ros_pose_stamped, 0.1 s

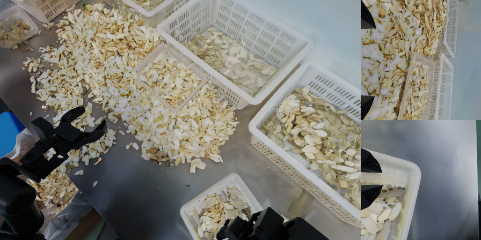R 257 -334 63, -32 13 -94, 38 92 0, 19. L 471 227 186, 95 -14 -29, -14 -99 2, 94. Camera 312 -155 815, 36 15 -92, 38 -93 0
right_pose: {position: {x: 0.2570, y: -0.3337, z: 0.0629}, orientation: {x: -0.191, y: -0.966, z: -0.034, w: 0.174}}
right_gripper: {position: 0.0190}
left_pose: {position: {x: 0.4712, y: 0.2269, z: 0.1863}, orientation: {x: 0.801, y: -0.051, z: 0.594, w: 0.052}}
left_gripper: {position: 0.0944}

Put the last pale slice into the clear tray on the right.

right_pose: {position: {x: 0.2571, y: -0.3335, z: 0.0512}, orientation: {x: -0.191, y: -0.966, z: -0.034, w: 0.173}}
right_gripper: {position: 0.0167}
